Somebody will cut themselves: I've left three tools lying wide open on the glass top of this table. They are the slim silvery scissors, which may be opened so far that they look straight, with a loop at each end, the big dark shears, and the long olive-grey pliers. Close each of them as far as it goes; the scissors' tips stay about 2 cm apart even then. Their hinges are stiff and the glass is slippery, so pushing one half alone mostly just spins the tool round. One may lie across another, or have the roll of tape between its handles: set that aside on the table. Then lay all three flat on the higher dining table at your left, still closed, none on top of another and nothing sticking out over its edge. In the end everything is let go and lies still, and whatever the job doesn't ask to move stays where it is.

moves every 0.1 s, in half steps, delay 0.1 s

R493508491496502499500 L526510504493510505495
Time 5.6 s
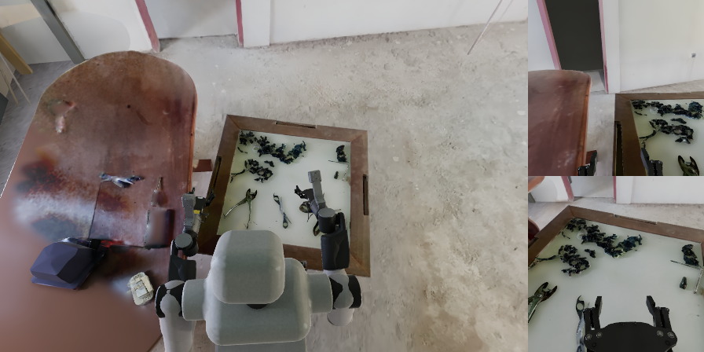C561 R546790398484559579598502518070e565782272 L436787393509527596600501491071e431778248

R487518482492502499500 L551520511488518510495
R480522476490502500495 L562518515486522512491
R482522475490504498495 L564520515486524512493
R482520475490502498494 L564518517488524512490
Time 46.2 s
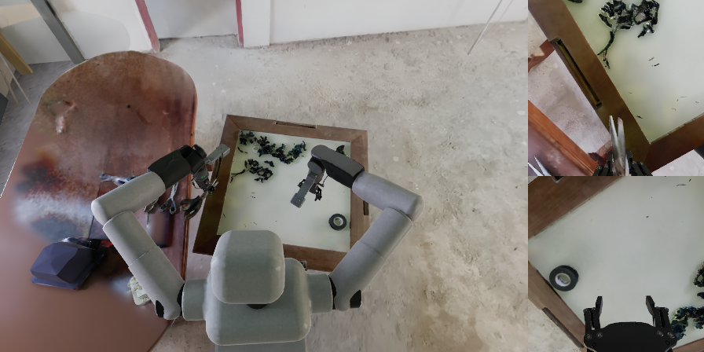C561 R549790387500600501421499562069e596692331 L440788390500600500580500440020e398691328

L427502500
L429502502
L429502502e487486482
L429502502e489488484
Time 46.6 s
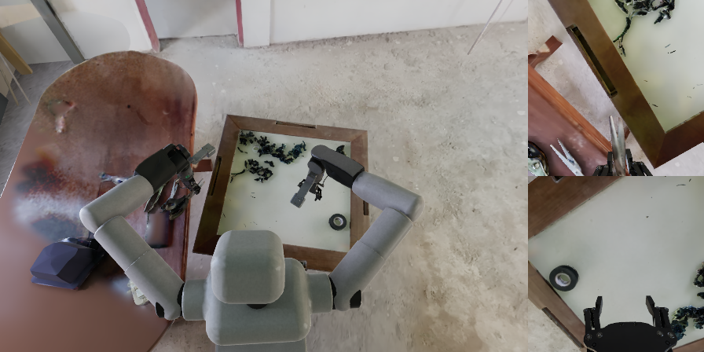C561 R549790387500600501421499562069e596692331 L426789390500600500579500439020e393690323

L424500503
L427502502
L427502502
L427502502
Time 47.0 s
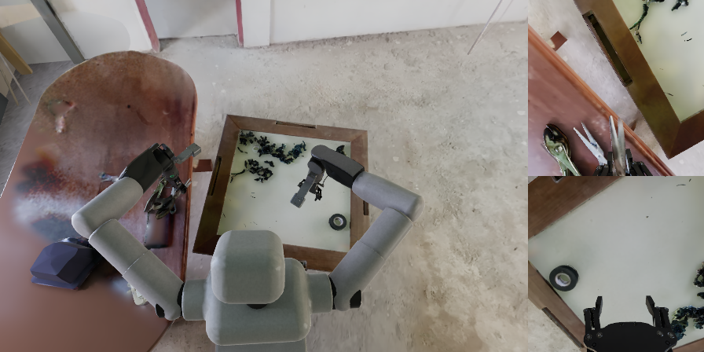C561 R549790387500600501421499562069e596692331 L411789391500600500579500439020e390688320

L427502502e476522484
L427502502e474528483
L433506501
L431504502
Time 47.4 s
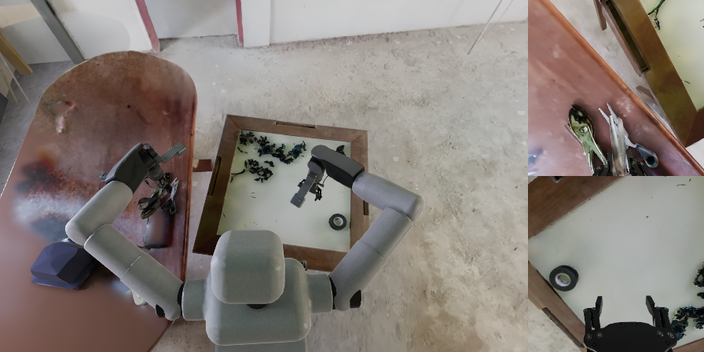C561 R549790387500600501421499562069e596692331 L397789391499600500579500439020e386691316

L427504500
L425502499500500502490e487524494
L425502501e487530494
L433506503
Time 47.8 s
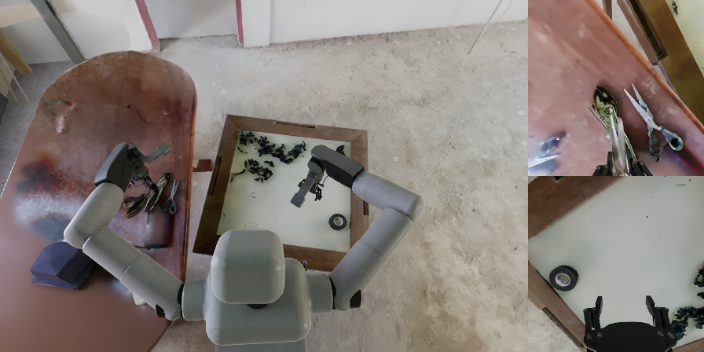C561 R549790387500600501421499562069e596692331 L382788392499600500579501439020e385693315

L431506502
L433510499
L439514500
L464528500e497540508
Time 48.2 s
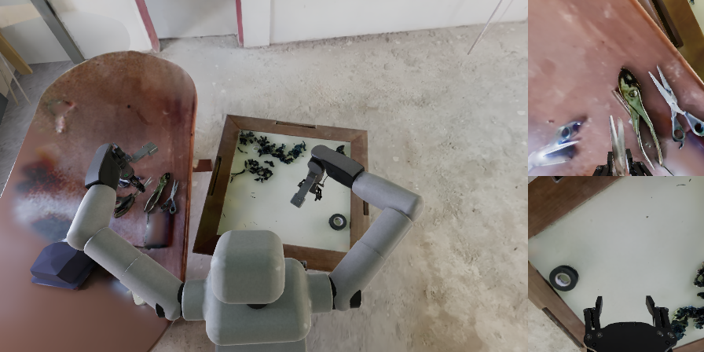C561 R549790387500600501421499562069e596692331 L369789392500600500579500439020e384697316

L482544499e495546505
L502542498
L499528496
L500512498498502500521
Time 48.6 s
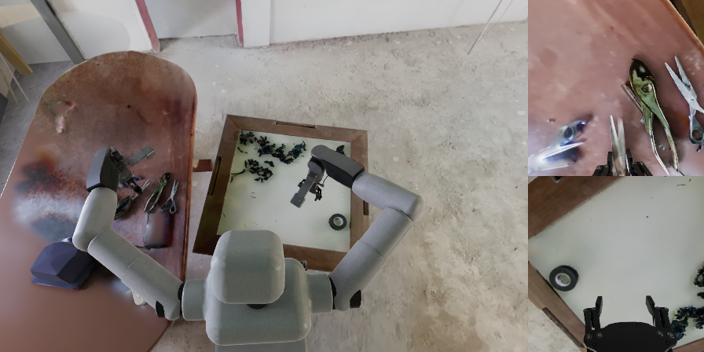C561 R549790387500600501421499562069e596692331 L365796392499600500579501439020e384702317

L500506500498502500521
L502504500500500500517
L502504498
L502502498
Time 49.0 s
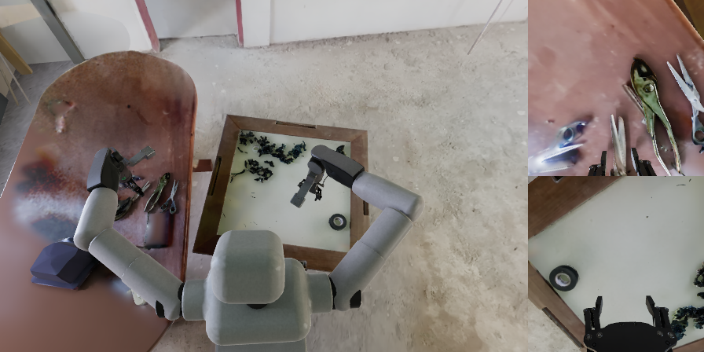C561 R549790387500600501421499562069e596692331 L365796392499600500579500439040e384703317

hold
hold
L502482500
L502462500
L527436482500500500514
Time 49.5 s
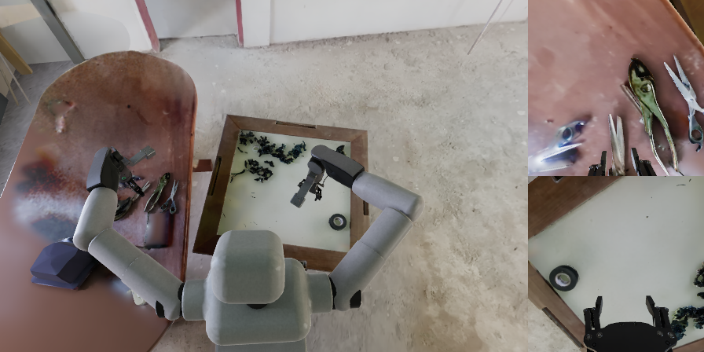C561 R549790387500600501421499562069e596692331 L365794392500600499579500439040e383702316

L555424463500500502514
L572416457502502500523e465466429
L574416458502502498516e473474434
L548448478503502496509
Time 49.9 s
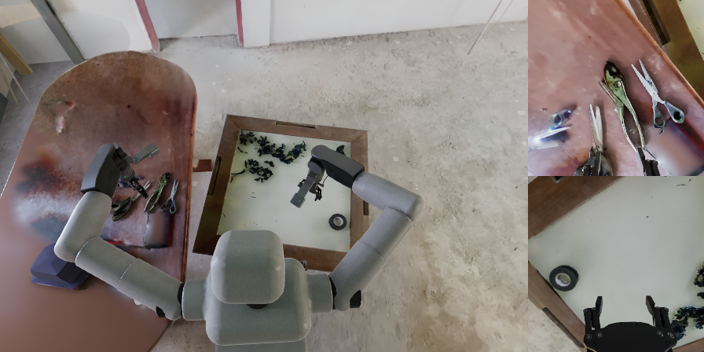C561 R549790387500600501421499562069e596692331 L375780384498600498580500440062e379695307

L517480497
hold
hold
hold
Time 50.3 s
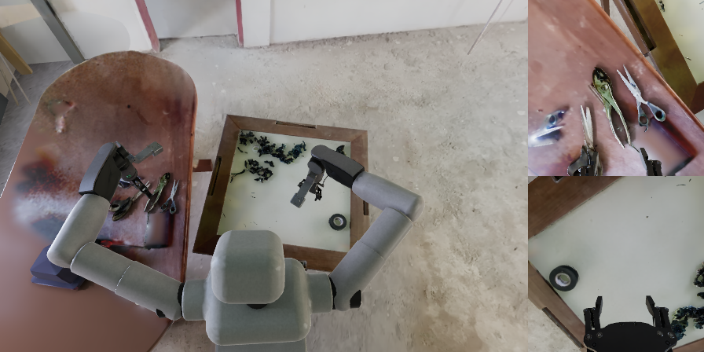C561 R549790387500600501421499562069e596692331 L380775383499600499579500439067e378693303

hold
hold
hold
hold
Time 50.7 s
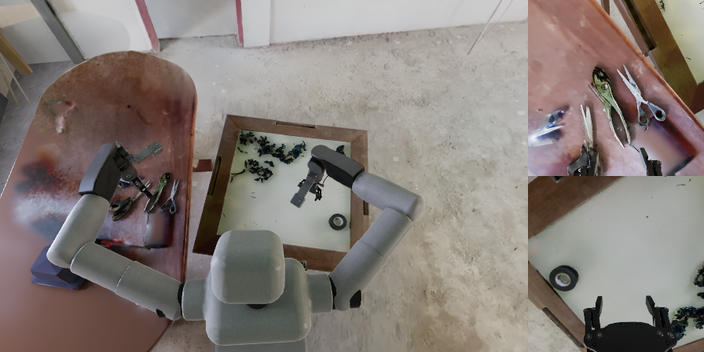C561 R549790387500600501421499562069e596692331 L380775383499600499579500439067e378693303

hold
hold
hold
hold
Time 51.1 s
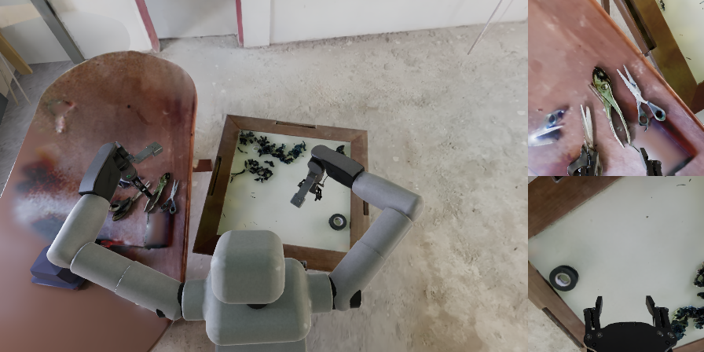C561 R549790387500600501421499562069e596692331 L379775383499600499579500439067e378693303

hold
hold
hold
hold
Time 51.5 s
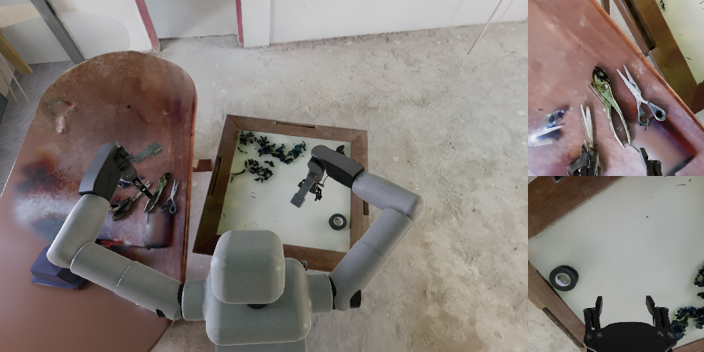C561 R549790387500600501421499562069e596692331 L379775383499600499579500439067e378693303

done
